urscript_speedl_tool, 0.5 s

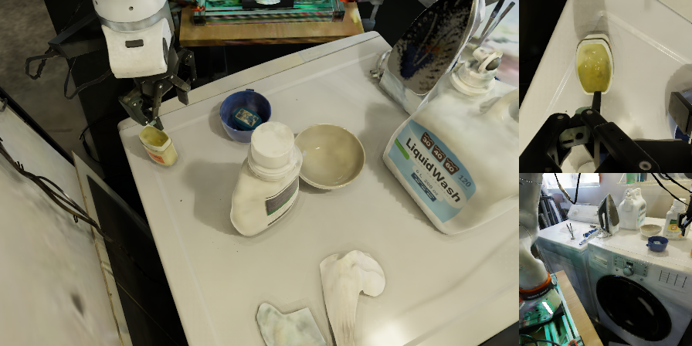R -165 480 372, -2 100 -2, 58 3 81, 63. Camera 595, -1 89 46, 100 1 0

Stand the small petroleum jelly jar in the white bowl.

speedl(in_tool([0.025, -0.039, 0.016, 0.00, 0.00, -0.01]), a=5)
rq_move(66)
